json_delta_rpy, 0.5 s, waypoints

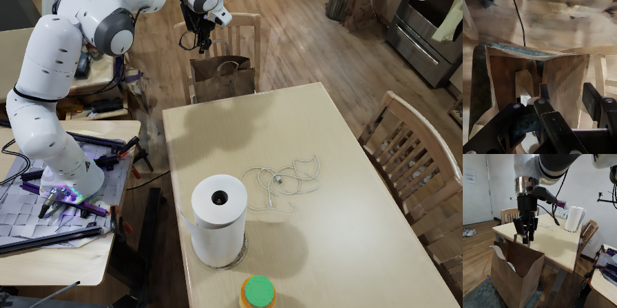R 411 563 171, -28 8 -96, -28 94 17, 40. Camera 551 -534 938, -1 57 -82, 100 0 -1

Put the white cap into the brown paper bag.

{"arm": {"position": {"x": 1.4, "y": 1.7, "z": -0.7}, "rotation": {"roll": 0.1, "pitch": 0.0, "yaw": 0.2}}}
